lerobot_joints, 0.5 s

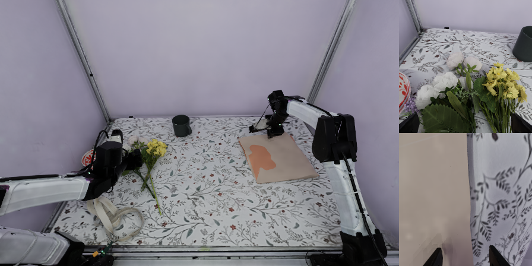R joints 10 144 130 -54 2 -87, 568 -314 45, 37 2 -93, 92 9 37, 49. L joints -24 74 26 20 -27 -15, 355 322 129, 91 8 -40, 10 -99 3, 93. Camera -168 25 674, 76 1 -65, 0 -100 -2
{"right_j1.pos": 9.6, "right_j2.pos": 144.3, "right_j3.pos": 129.6, "right_j4.pos": -54.1, "right_j5.pos": 2.0, "right_j6.pos": -87.0, "right_grip.pos": 53, "left_j1.pos": -24.1, "left_j2.pos": 74.3, "left_j3.pos": 26.5, "left_j4.pos": 20.1, "left_j5.pos": -26.6, "left_j6.pos": -14.8, "left_grip.pos": 100}

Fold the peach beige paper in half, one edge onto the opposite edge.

{"right_j1.pos": 9.3, "right_j2.pos": 125.1, "right_j3.pos": 115.1, "right_j4.pos": -57.9, "right_j5.pos": 1.0, "right_j6.pos": -87.4, "right_grip.pos": 60, "left_j1.pos": -24.1, "left_j2.pos": 74.3, "left_j3.pos": 26.5, "left_j4.pos": 20.1, "left_j5.pos": -26.6, "left_j6.pos": -14.8, "left_grip.pos": 100}
